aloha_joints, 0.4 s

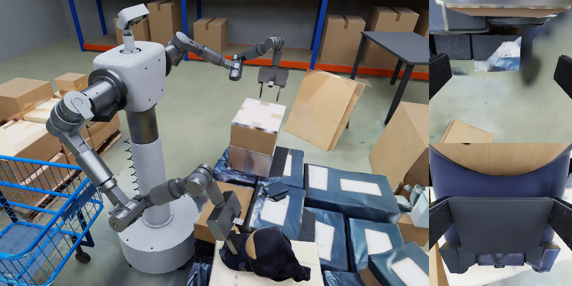R joints 134 -80 -96 -84 8 100 7, 605 -360 273, 45 -6 -89, -6 -100 3, 84. L joints -141 -54 119 -88 -61 120 59, 525 552 445, -6 -10 -99, -100 -2 6, 94. Camera 744 -1008 1167, -28 78 -56, 94 34 0
[-2.467, -0.947, 2.079, -1.543, -1.064, 2.089, 1.038, 1.00, 2.331, -1.402, -1.673, -1.462, 0.135, 1.744, 0.115, 0.89]

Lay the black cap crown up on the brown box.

[-2.467, -0.947, 2.079, -1.543, -1.064, 2.089, 1.038, 1.00, 2.310, -1.379, -1.679, -1.590, 0.330, 1.833, -0.111, 0.64]
